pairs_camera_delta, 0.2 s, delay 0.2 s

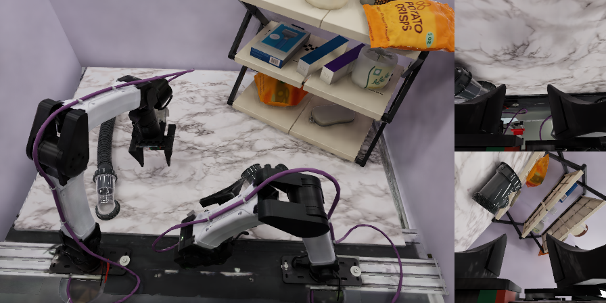R 47 108 836, 24 -57 79, -50 -77 -40, 72. L -212 27 958, 4 62 79, 100 -2 -4, 71. Camera 871, 0 -59 -81

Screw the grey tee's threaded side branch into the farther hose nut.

R: rotation rx=+0.0 ry=+0.0 rz=-0.1 grip=+1 | L: position x=+130 y=-25 z=+25 rotation rx=+15.1 ry=+13.6 rz=+12.4 grip=-1
